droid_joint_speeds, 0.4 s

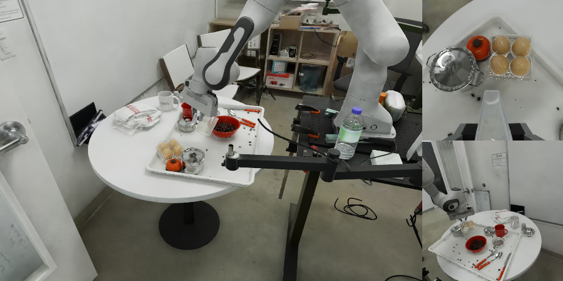R joints 6 43 7 -111 20 160 -18, 620 141 185, 11 21 -97, 82 -57 -3, 24. Camera 260 1083 770, 25 -78 -58, -95 -30 0

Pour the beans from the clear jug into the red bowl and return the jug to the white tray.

[0.43, 0.45, -0.44, 0.72, -0.27, -0.81, 0.75, 1.00]
